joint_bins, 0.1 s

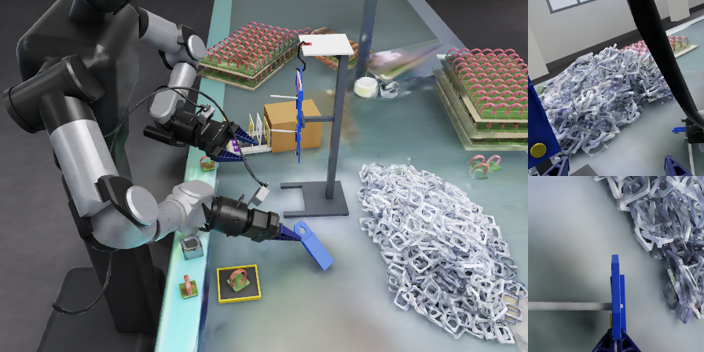R joints -37 -51 74 -100 33 56 -45, 483 -204 82, 90 10 -43, 43 -42 80, 4. L joints -45 44 -97 -119 -66 73 -4, 359 -10 222, 86 -51 0, -50 -83 -25, 59. Camera 384 -1032 962, 1 78 -63, 100 -2 -1

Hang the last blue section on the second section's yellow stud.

124 121 126 114 107 129 121 0 123 124 128 136 128 120 124 149
